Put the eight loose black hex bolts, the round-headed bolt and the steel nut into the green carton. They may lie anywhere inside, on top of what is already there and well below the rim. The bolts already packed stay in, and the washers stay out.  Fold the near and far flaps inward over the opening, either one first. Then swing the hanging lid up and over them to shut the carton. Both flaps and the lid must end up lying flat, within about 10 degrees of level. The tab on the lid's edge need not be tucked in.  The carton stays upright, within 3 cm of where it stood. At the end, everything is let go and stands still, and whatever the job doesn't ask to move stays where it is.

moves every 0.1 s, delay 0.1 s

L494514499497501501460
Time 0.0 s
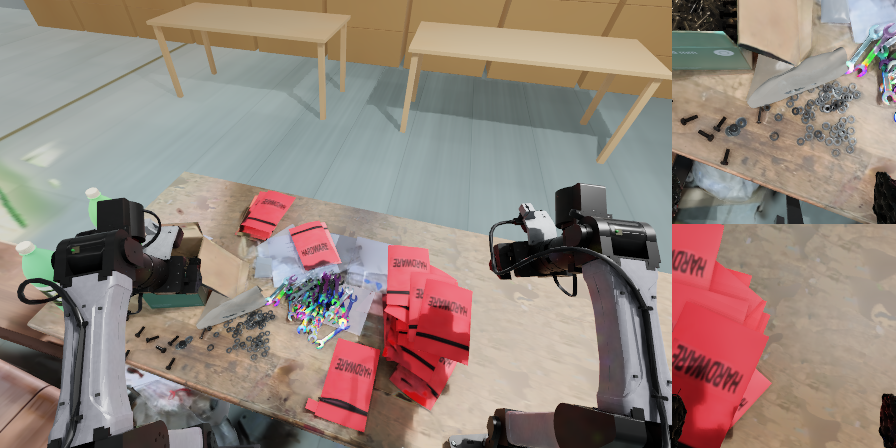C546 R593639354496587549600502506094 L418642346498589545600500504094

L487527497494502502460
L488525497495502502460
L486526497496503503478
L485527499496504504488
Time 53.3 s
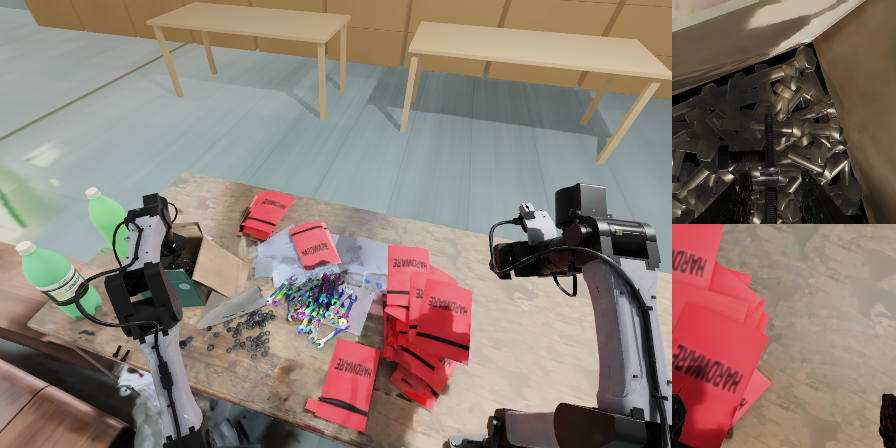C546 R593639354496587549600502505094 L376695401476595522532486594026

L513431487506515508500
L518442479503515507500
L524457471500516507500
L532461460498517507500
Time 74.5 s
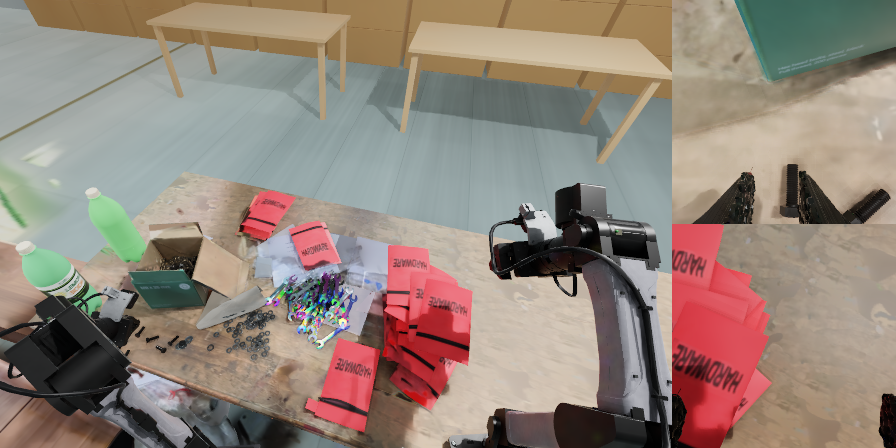C546 R593639354496587549600502505094 L362707358506580559597508479024

L508520502499501492500
L507517501499501493500
L505510501500501495500
L502502501
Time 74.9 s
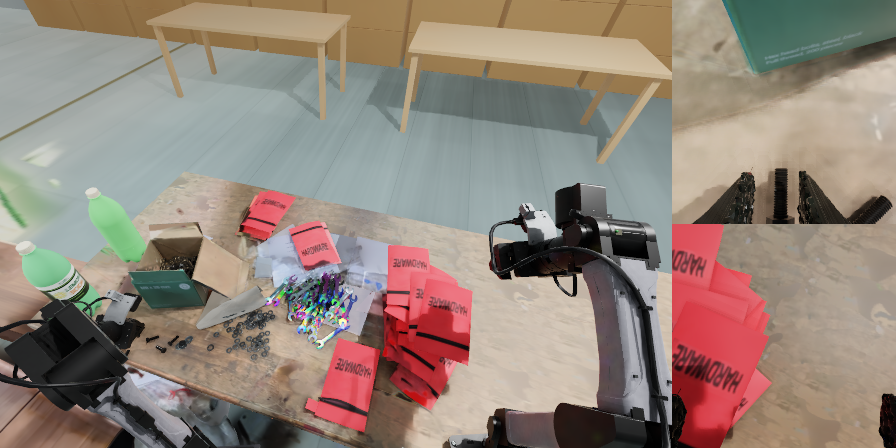C546 R593639354496587549600502505094 L364712358511580559597503478024

L500498501
hold
hold
hold
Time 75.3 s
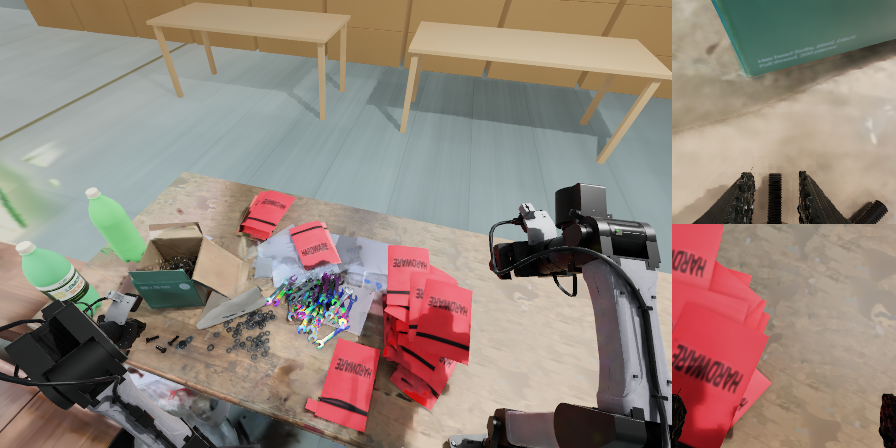C546 R593639354496587549600502505094 L364712358513580559597502477024

L499503501499499500500
L498506501
L498509502498499499500
L496509501
L495508502499498500500
L494506503499498500500
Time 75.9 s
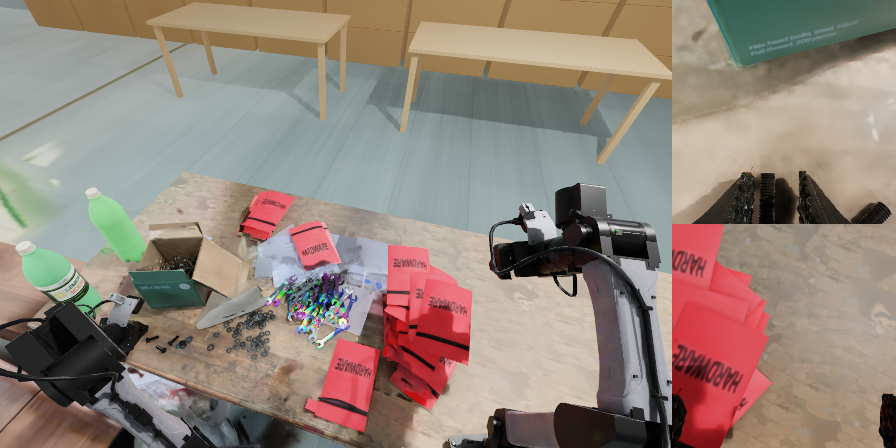C546 R593639354496587549600502505094 L365716358515580558597499477024

L493503503
L494503503
L496503501
L496503501
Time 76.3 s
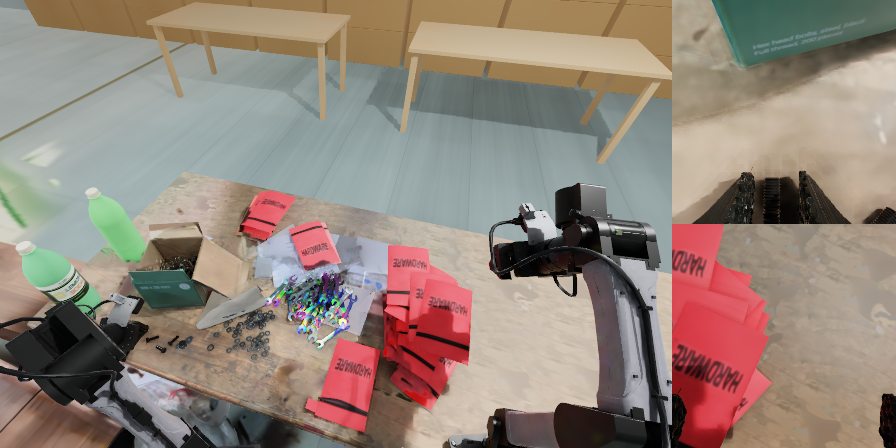C546 R593639354496587549600502505094 L365716359515580558597499477024

L496503501
L496503501
L497503500
L497503500
L498503499
L499503499
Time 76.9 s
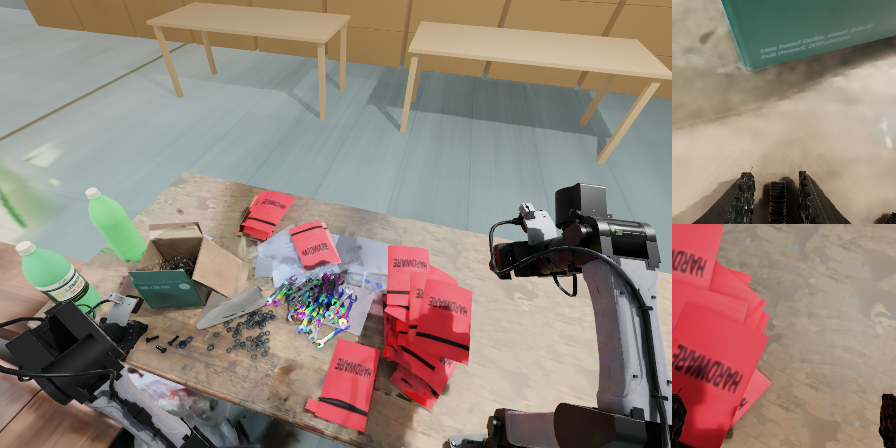C546 R593639354496587549600502505094 L364716359514580559598499478024

L499503498
L500503498
L500502498
L500502498
L500502498
L500502498
L500502498
L500502498
L500503498499500500492
L500505498499500500492
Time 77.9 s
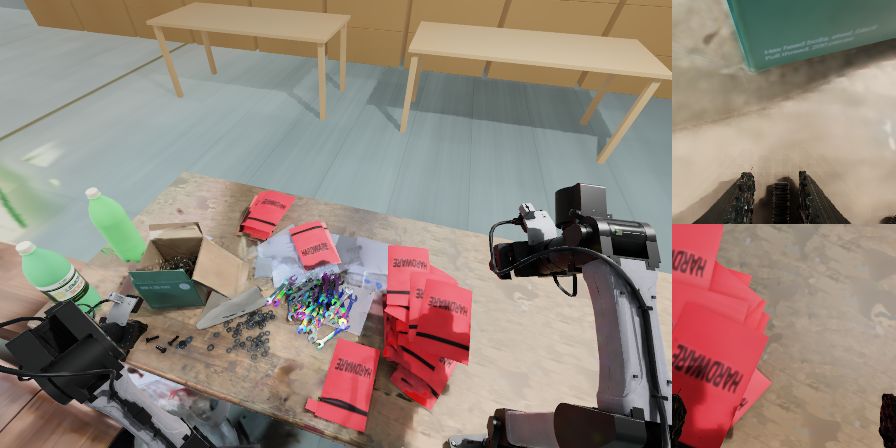C546 R593639354496587549600502505094 L363716359513580559598499479021

L501505498499500499485
L503504498499501498489
L505504498499501497500
L507505497499501496500
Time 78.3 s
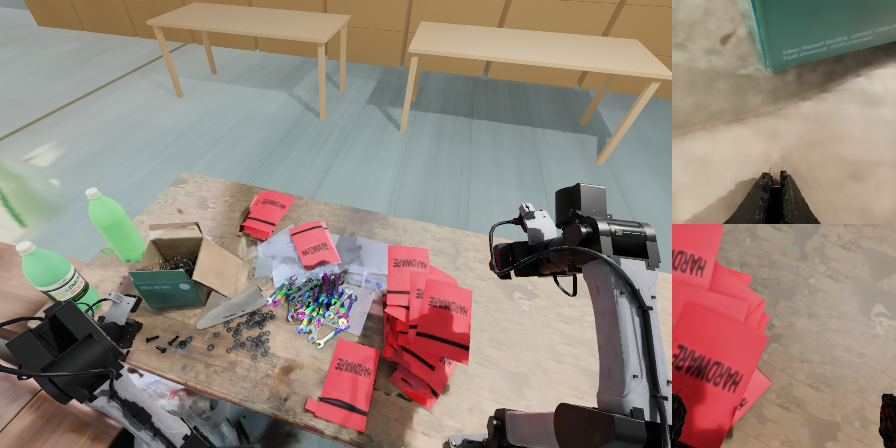C546 R593639354496587549600502505094 L362716360511580559598502479007

L508504497499501496500
L508504497499501496500
L507496497500501498493
L507489497501501500493
L507476497503501503494
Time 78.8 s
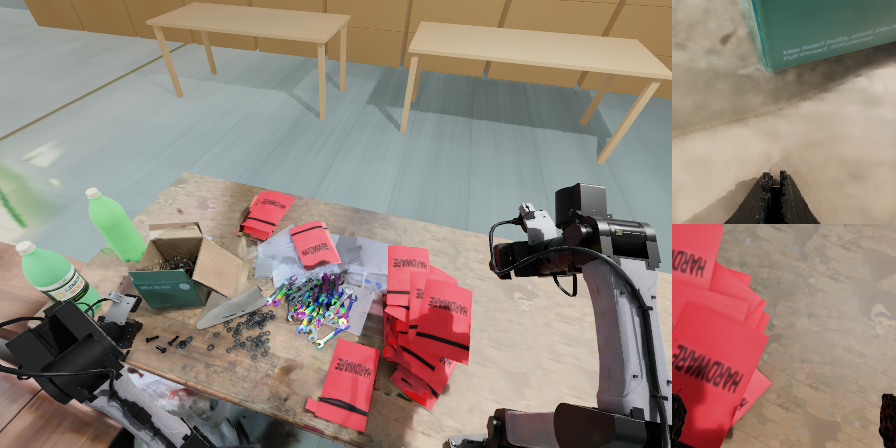C546 R593639354496587549600502505094 L362716360511580559598502479006

L507463497505501506494
L502455494505497505494
L494446495506494504494
L484436499507489503494
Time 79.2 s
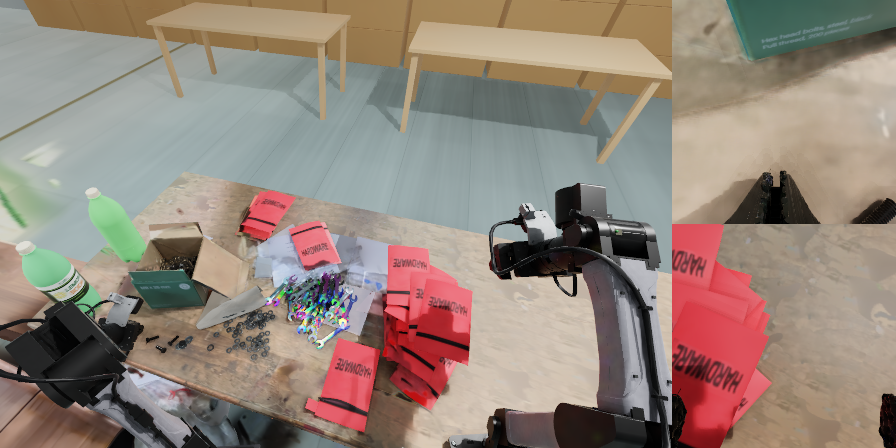C546 R593639354496587549600502505094 L364714357511581557598501480006

L480430501507485501494
L474420506508481501494
L479430506508485503494
L481429508508484501494
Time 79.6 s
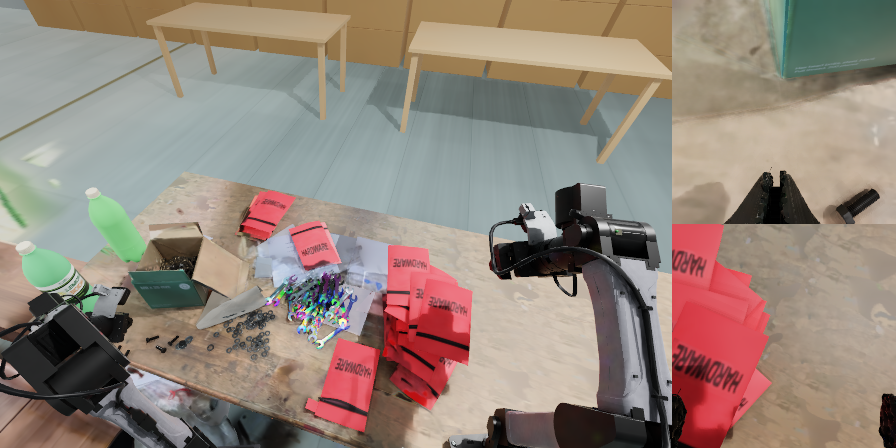C546 R593639354496587549600502505094 L360703358506581558600499492006

L483428511507483499494
L481420517507480498494
L485431514507485501494
L492436517506484499494
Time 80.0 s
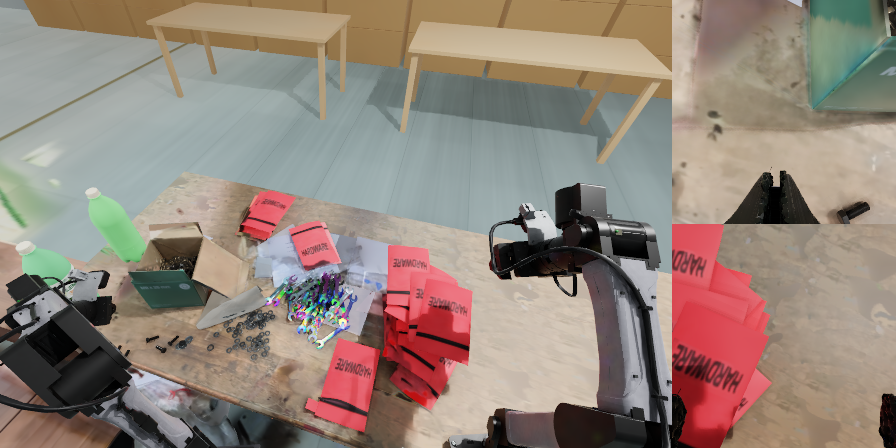C546 R593639354496587549600502505094 L354690361499581559600496508006

L496440519505483496494
L496434528506481496494
L495436534506479496494
L500452535504478492494
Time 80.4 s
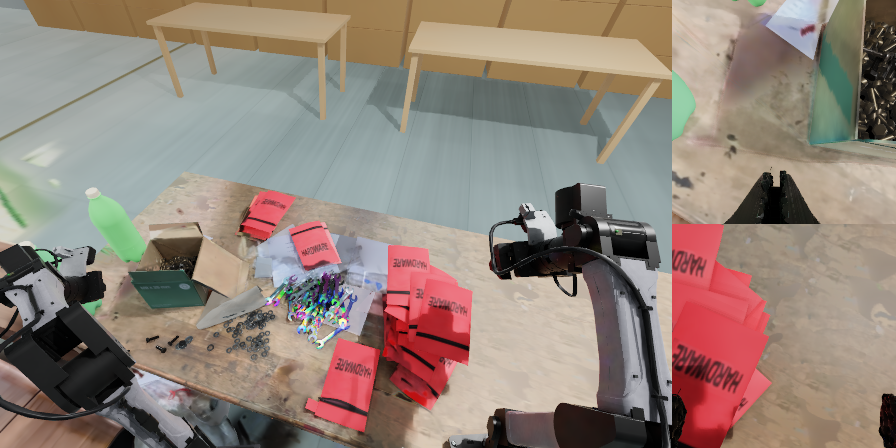C546 R593639354496587549600502505094 L352673369491580559596492525006

L504464535503477490494
L508473536502476489494
L510475537503475490494
L512479539503474491494
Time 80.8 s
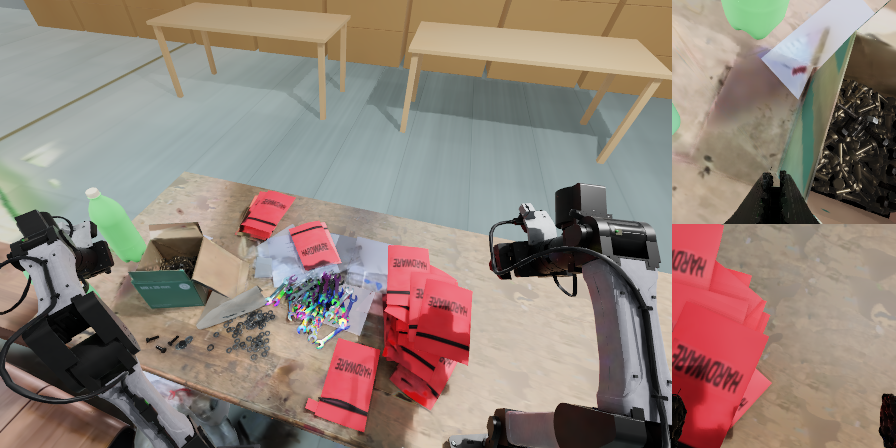C546 R593639354496587549600502505094 L355669380489583555590484542006

L514484538503474491494
L509485526504479494494
L509490524504479495494
L510493524504478495494
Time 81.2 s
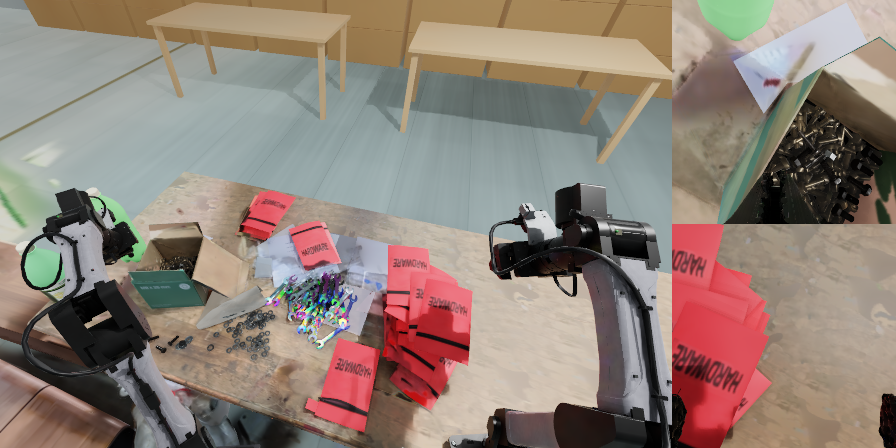C546 R593639354496587549600502505094 L362671392488586549578478558006

L506489524505480497494
L510496525504480497494
L512501523503479496494
L508499519503480497494
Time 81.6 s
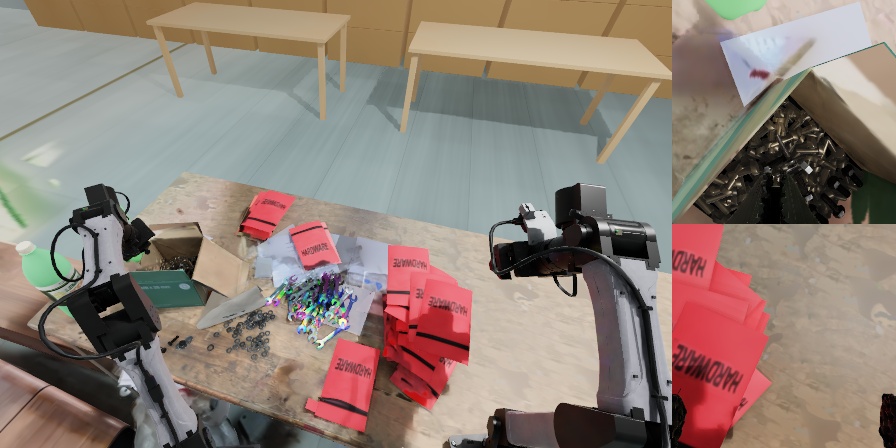C546 R593639354496587549600502505094 L367677398485589543566477572006

L508505517502480498494
L508509513501479498494
L506507511501481499494
L506510507500482499494
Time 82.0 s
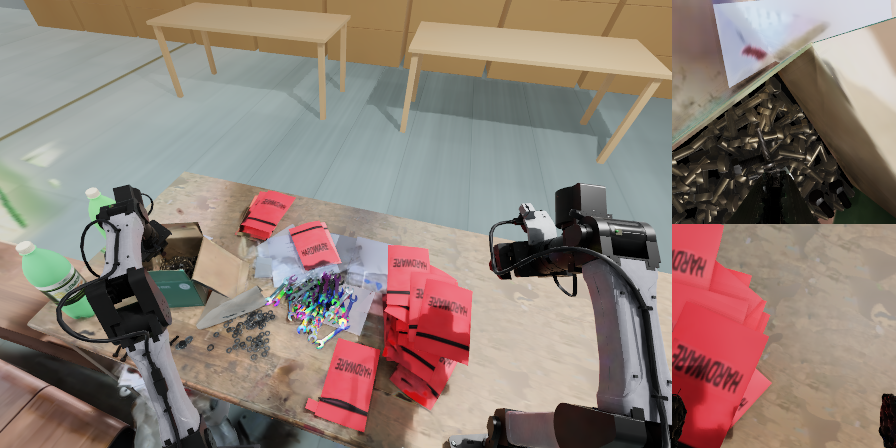C546 R593639354496587549600502505094 L372686402483593534551479583006

L503510504500484499494
L501507503501485500494
L500504502501487500494
L501505500500489501494
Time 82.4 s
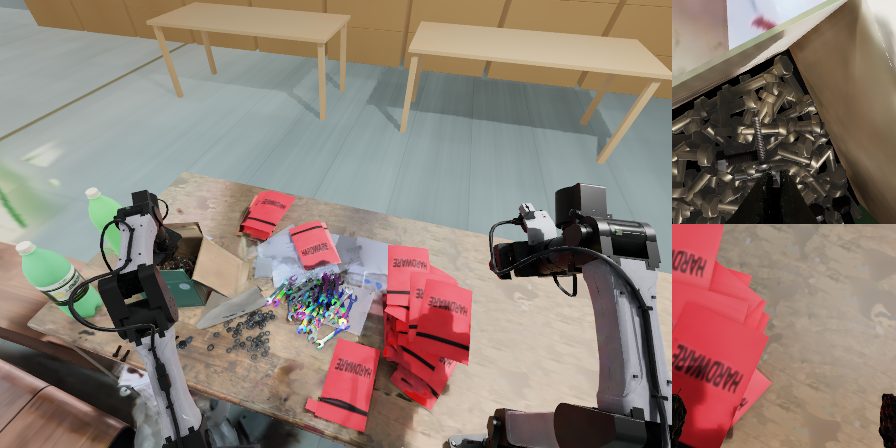C546 R593639354496587549600502505094 L375694402481595526539483590006

L501504499500491501494
L501503499500493501494
L499501499501494501494
L499500500501495501494
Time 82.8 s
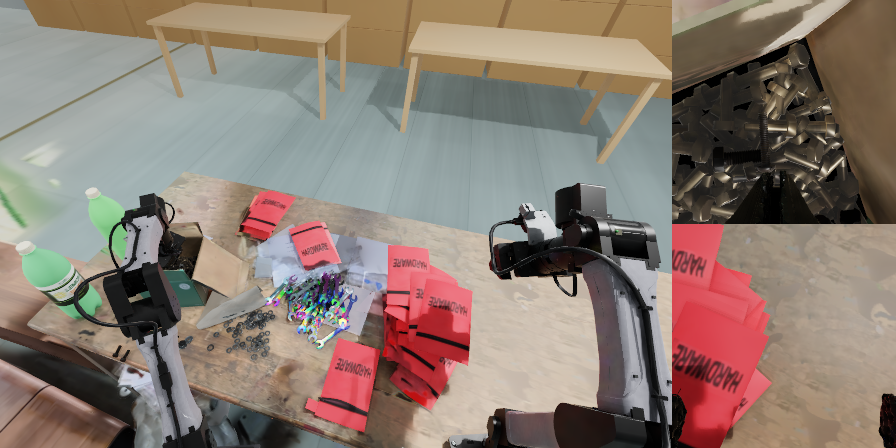C546 R593639354496587549600502505094 L377698402480596522533486593006

L499500500501495501494
L499500500501496501494
L500499500501496501494
L499497501502497501494
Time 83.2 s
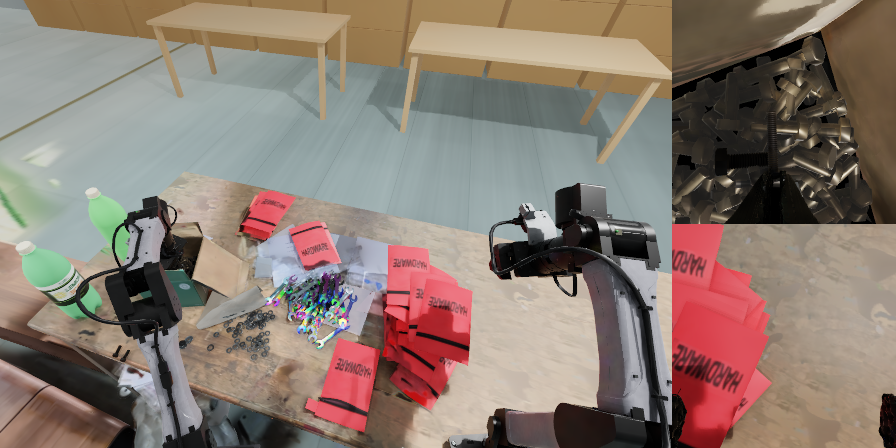C546 R593639354496587549600502505094 L377700401480596519530487595006

L499494501502497501494
L498494501502498501494
L498494502502498501494
L498494502502498502494
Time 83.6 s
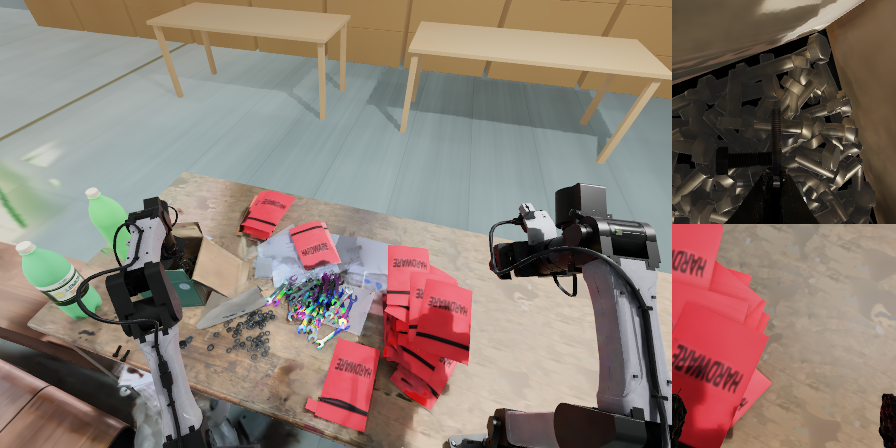C546 R593639354496587549600502505094 L377701401480596519529488595006

L498494502502498502494
L498494501
L498494501
L499494501
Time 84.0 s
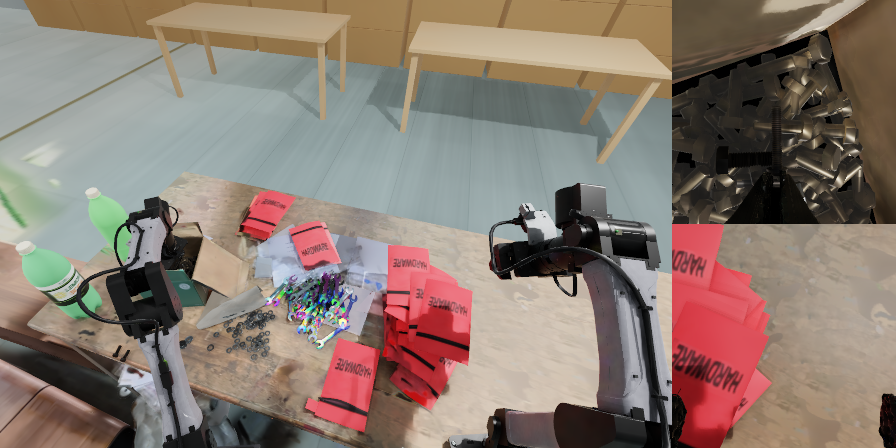C546 R593639354496587549600502505094 L377701401479596518528488595006

L499495500
L499495501
L499494500
L499495500
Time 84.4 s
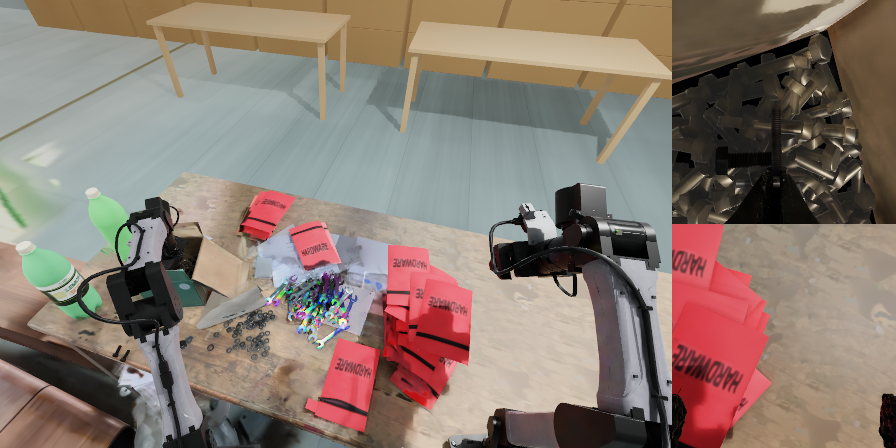C546 R593639354496587549600502505094 L377701401479596518527488595006

L499495500
L499495500501500500518
L499495500501500500518
L499495500501500500514
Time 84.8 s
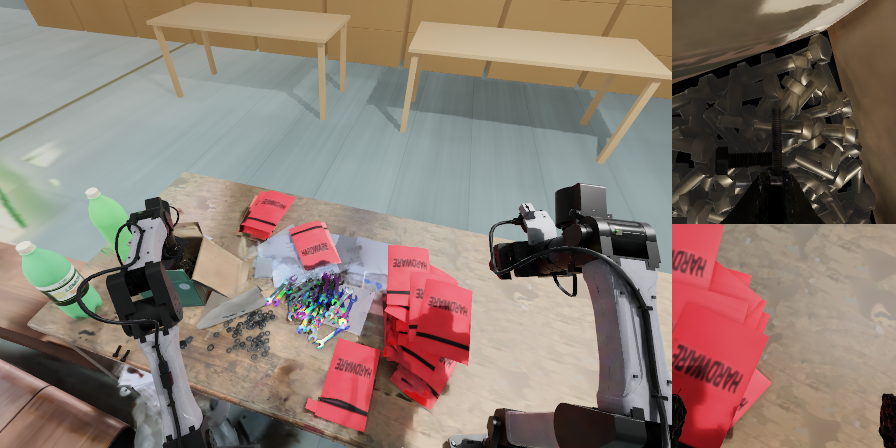C546 R593639354496587549600502505094 L377701401479596518527488595016

L500494501
L500494502
L500494502
L500494502
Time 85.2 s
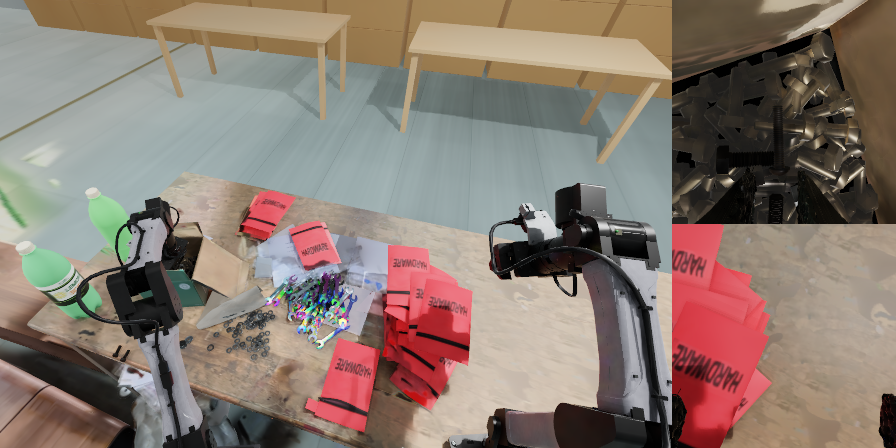C546 R593639354496587549600502505094 L377701400479596518527488595023

L499494502
L499494502
L499494503
L500494503
L500494503
L500495502
L500497501
L500497500
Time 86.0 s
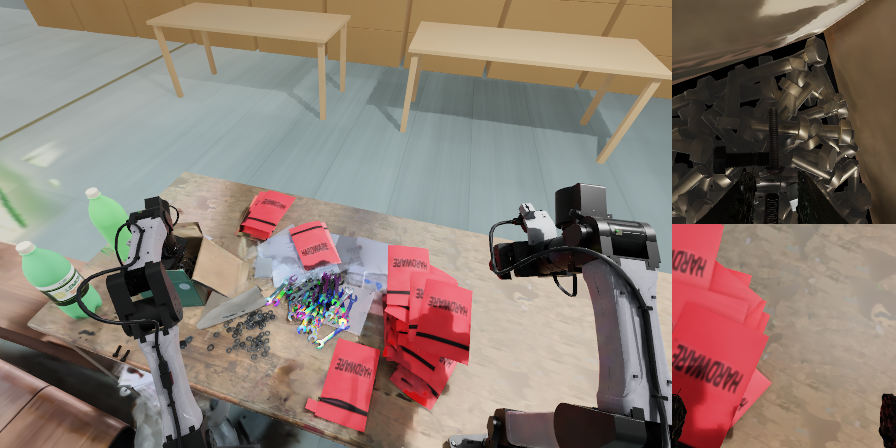C546 R593639354496587549600502505094 L377700401478596519527487595023

hold
hold
hold
hold
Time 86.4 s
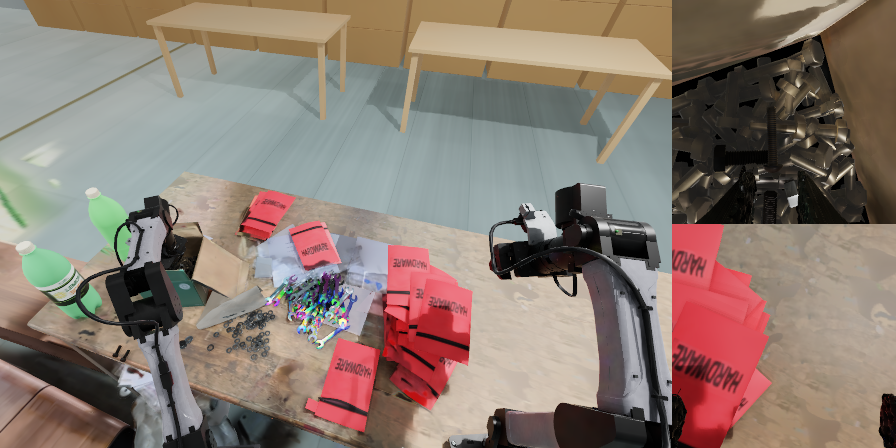C546 R593639354496587549600502505094 L377700401478596520527487595023

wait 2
L502491503502504501500
L503481506503508502500
L503466507505514503500
L503455507506518504500
L505448501506523505500
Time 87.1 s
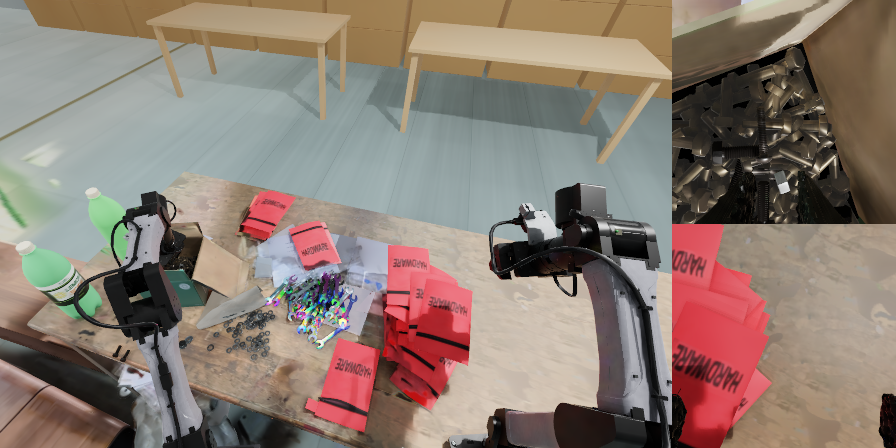C546 R593639354496587549600502505094 L377691403477594526535483592023

L506447496505526505500
L506450488503528506500
L504454482502529506500
L502462474501529506500
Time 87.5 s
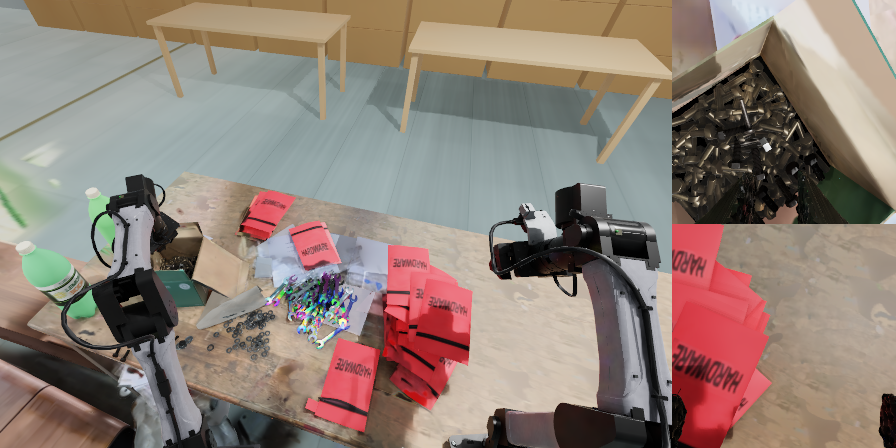C546 R593639354496587549600502505094 L378675401478591536554480582023

L503468469499530506500
L505479463497531505500
L506486462497532505500
L508497460497532505500
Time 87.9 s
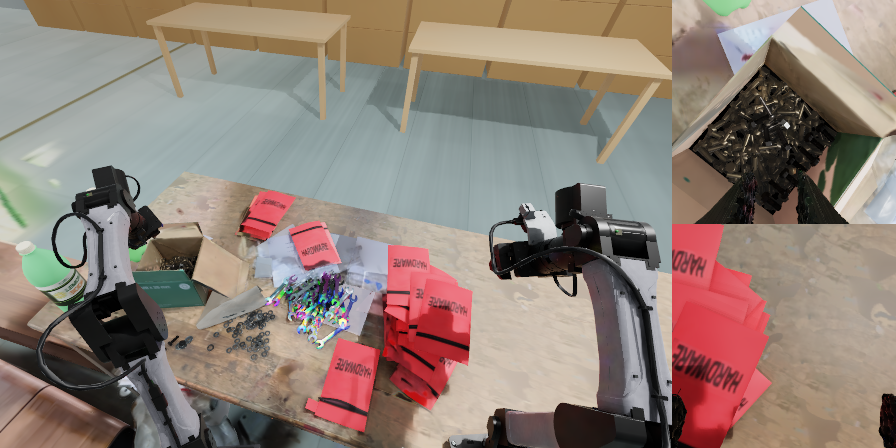C546 R593639354496587549600502505094 L378659390481588544573483566023

L508501461497532505500
L509507464499532505500
L508510467500532506500
L509521470501532505500
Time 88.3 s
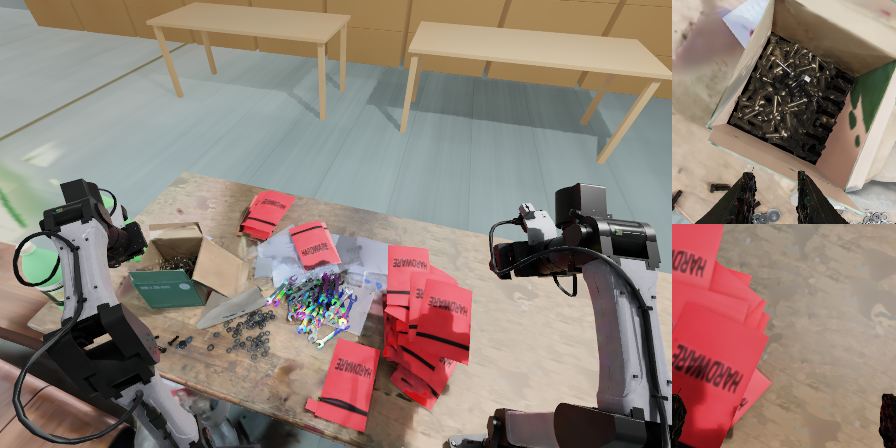C546 R593639354496587549600502505094 L379656374488589545589489545023

L507525475503533506500
L507532481504533505500
L506537485505532505500
L504529496505525504500
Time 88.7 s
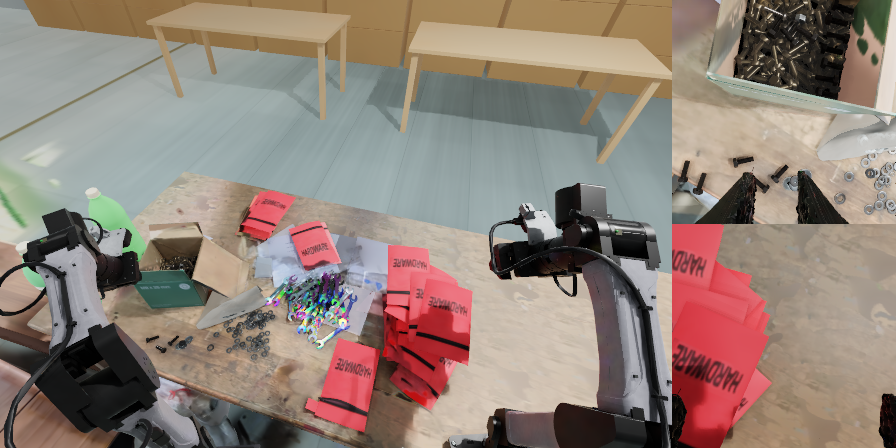C546 R593639354496587549600502505094 L381663361497590544598493521023

L504531499506525504500
L504534500507525504500
L505534498506522502500
L505538498506522502500
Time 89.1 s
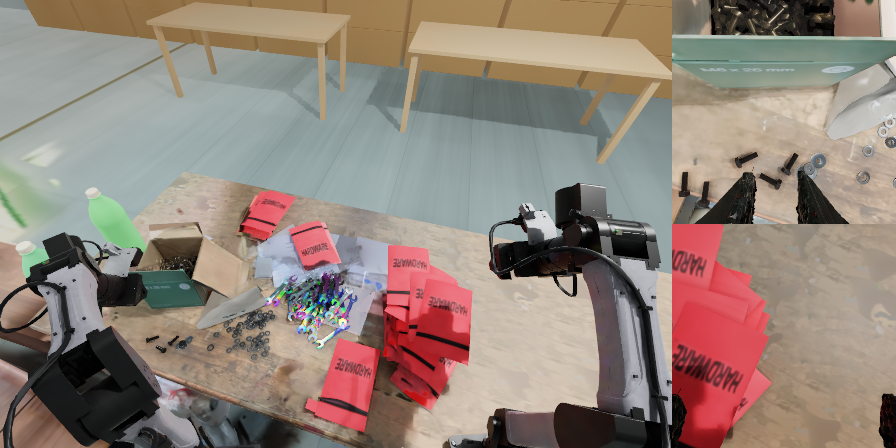C546 R593639354496587549600502505094 L383673356504589545600495500023

L506539501507523502500
L507539501506522501500
L508541501506522500500
L508544502507522500500
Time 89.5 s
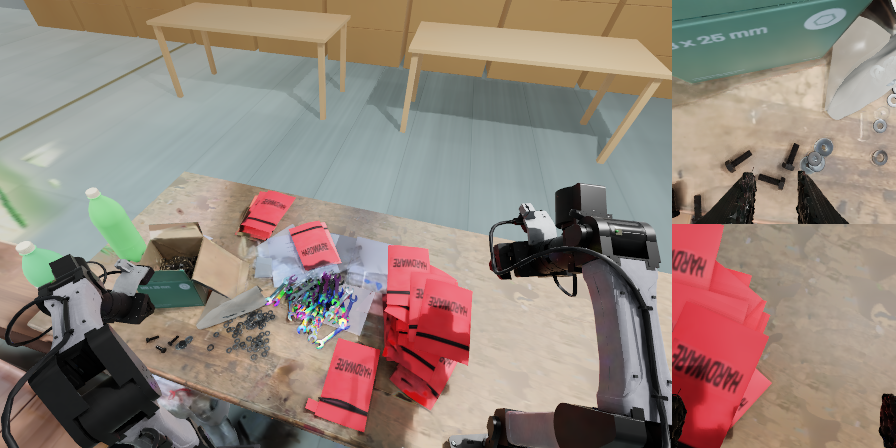C546 R593639354496587549600502505094 L385683353511589545598497482023

L508544502506520498500
L510549502505520497500
L510550503504520497500
L511545502503516496500
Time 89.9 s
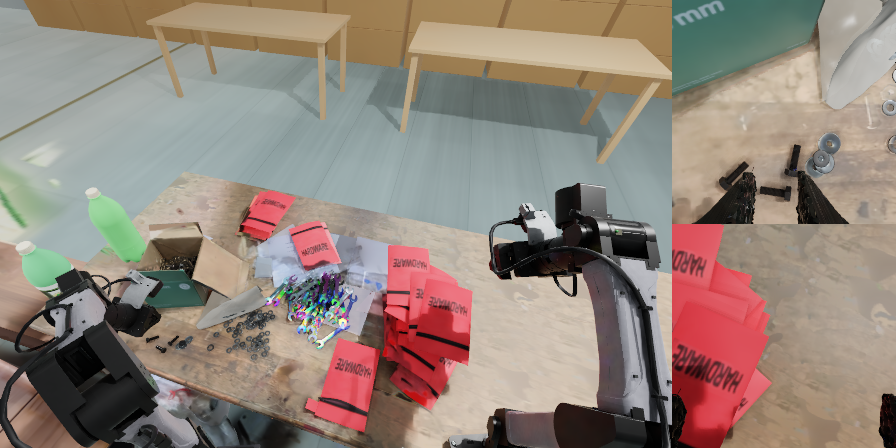C546 R593639354496587549600502505094 L386693352517587545593501463023

L512542502503515495500
L511537503504513495500
L511535502503511495500
L511535500501508493500
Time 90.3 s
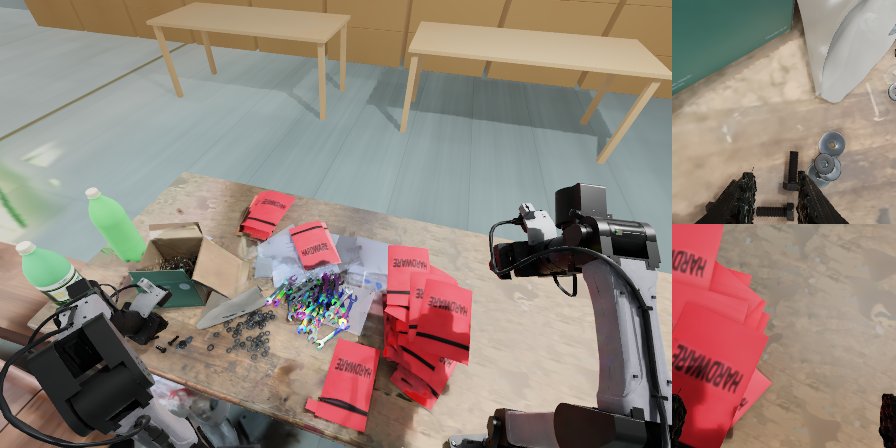C546 R593639354496587549600502505094 L388699352521587545589502454023

L509532500500505492500
L509531500499503491500
L510530499499503491500
L510529498499502491500
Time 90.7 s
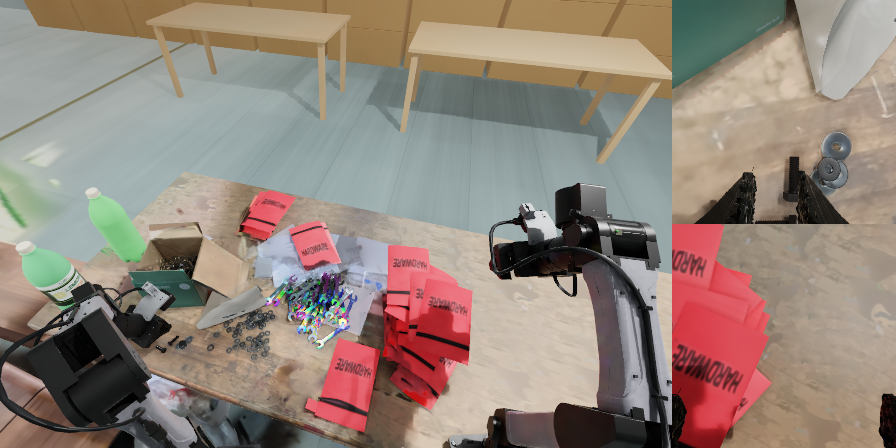C546 R593639354496587549600502505094 L388703353523587544587501451023

L510529498498502491500
L511530497498502490500
L511528497498502490500
L511524497499502491500
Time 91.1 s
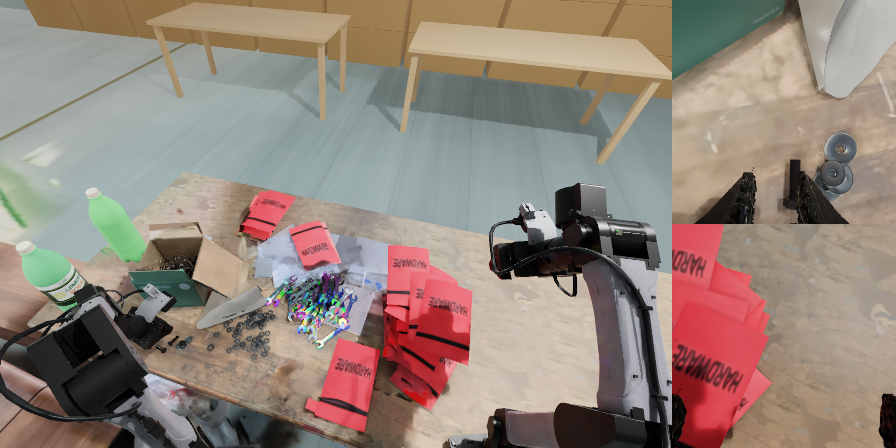C546 R593639354496587549600502505094 L388707353525587542587498451023

L510520498500502492500
L510519498500502493500
L510519498500502492500
L510519497500501492500
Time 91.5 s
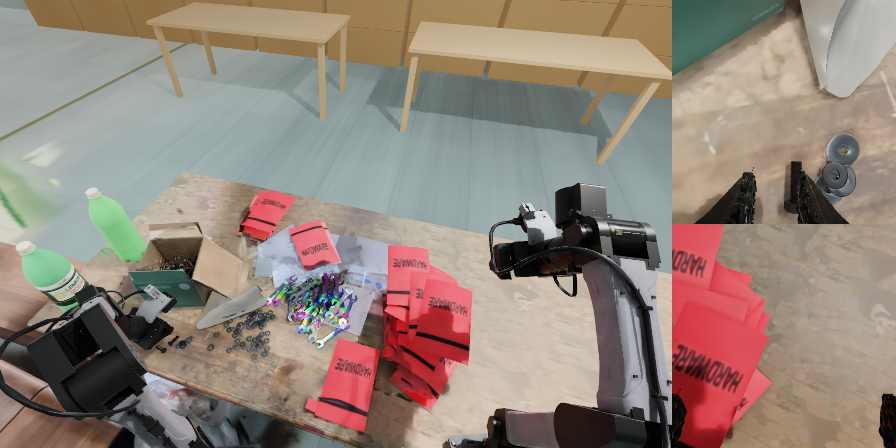C546 R593639354496587549600502505094 L388707353526587542587499450023

L510517496499501493500
L507511497499501495500
L503503500
hold
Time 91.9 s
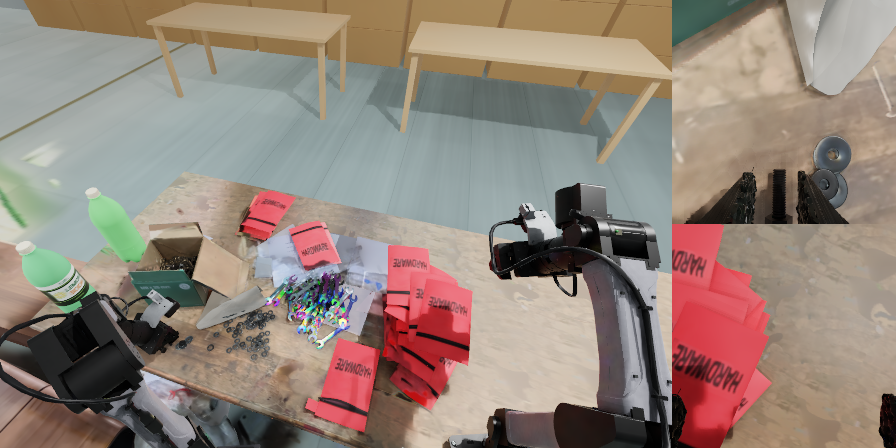C546 R593639354496587549600502505094 L390712352531586541586493449023

hold
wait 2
L499503500
L499506501499499499500
L499509501
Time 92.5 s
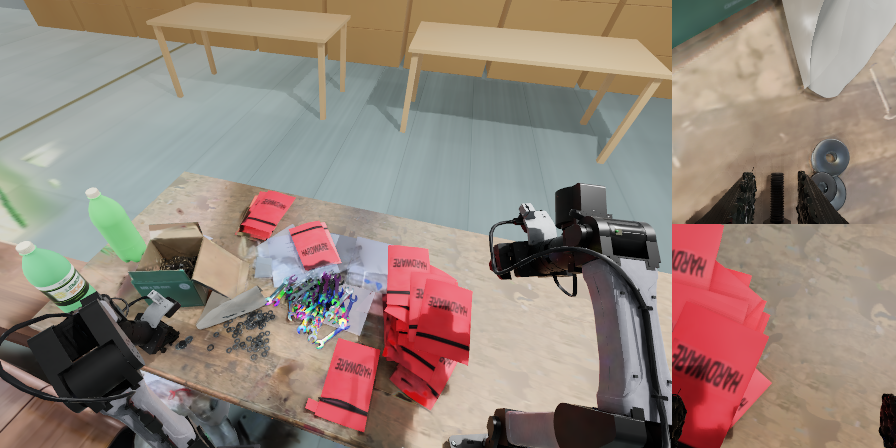C546 R593639354496587549600502505094 L390712352532585541586492449023

L499509501
L499508501498499499500
L500508500
L500507500
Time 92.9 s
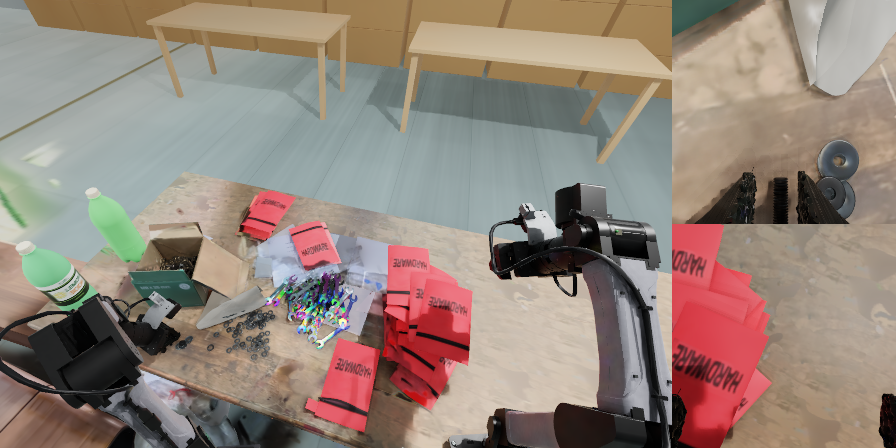C546 R593639354496587549600502505094 L390715352533585540586491449023

L499504501
L500501500
L500501500
hold
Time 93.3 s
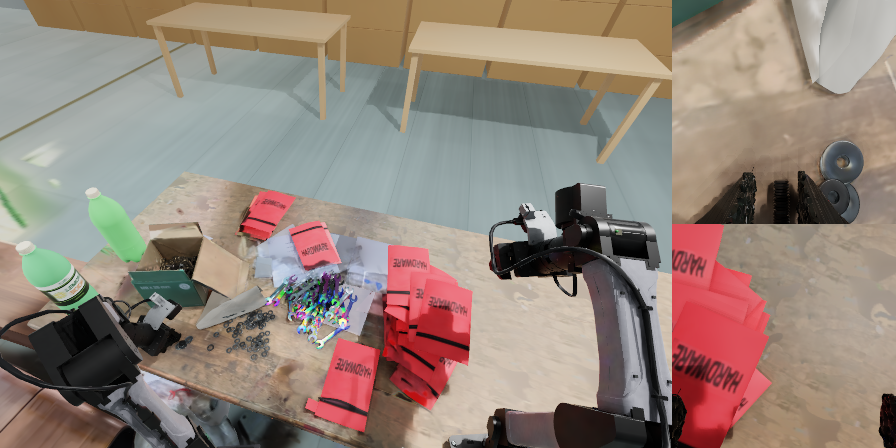C546 R593639354496587549600502505094 L390716353533585540586490449023

L500501500499499499483
L500501500499499499483
L500501500499499499492
hold
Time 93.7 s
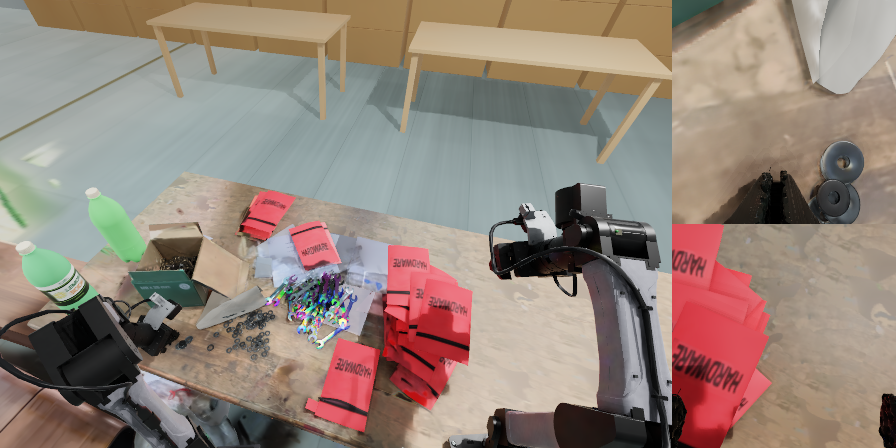C546 R593639354496587549600502505094 L390716353533585540586490449007

hold
hold
L500495500500500501493
L500489500502500503493
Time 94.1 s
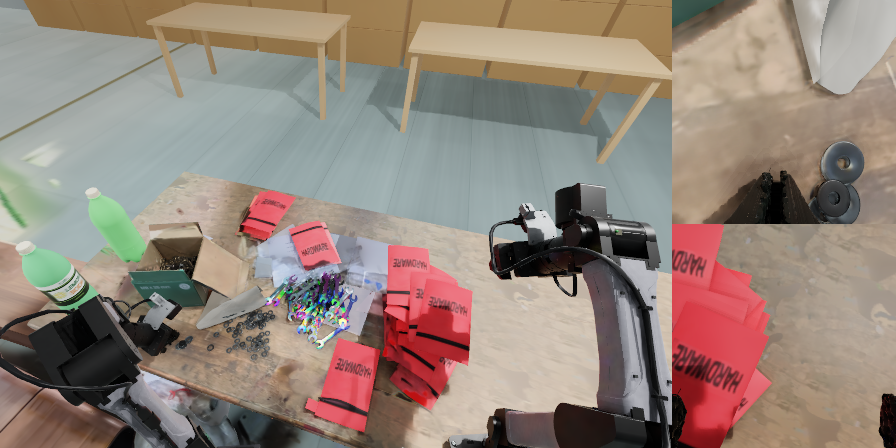C546 R593639354496587549600502505094 L390716353534585540586490450007

L500476500505500506494
L499463500508500509494
L496456500507496509494
L492454499504493507494
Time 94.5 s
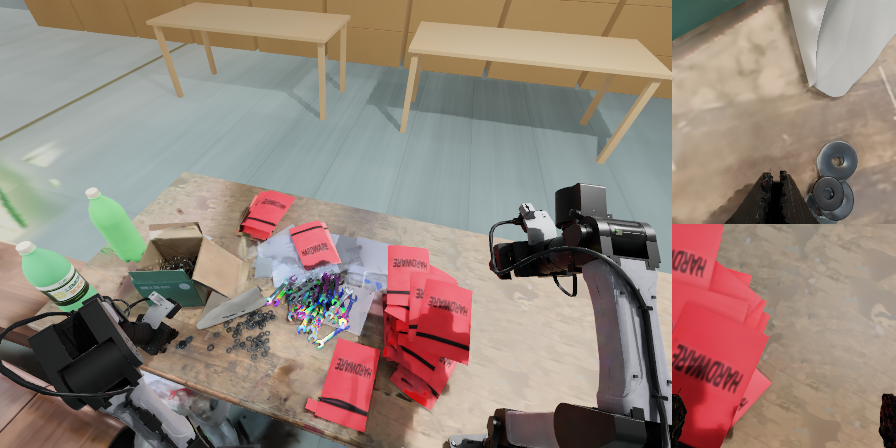C546 R593639354496587549600502505094 L390710353529585544586496450006

L489455497500487503494
L486452496497483501494
L481441499497478502494
L479433500497475503494
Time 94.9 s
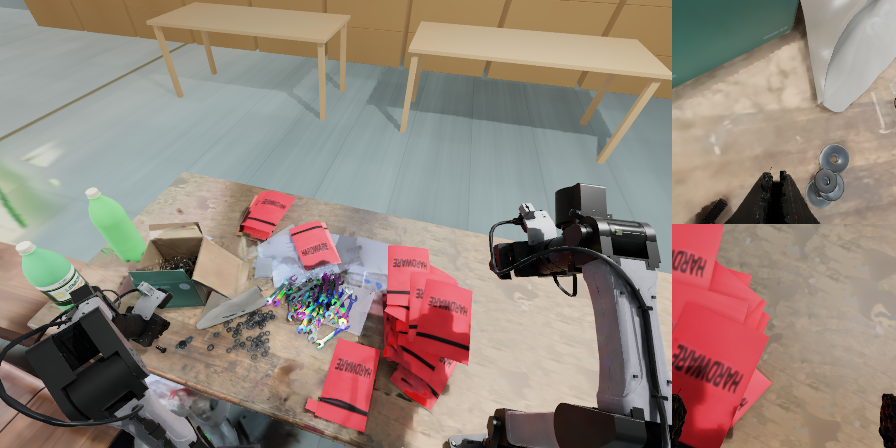C546 R593639354496587549600502505094 L387701354525585547591495459006

L480430501496473502494
L482431501495472501494
L485435504495471499494
L488437507496471499494
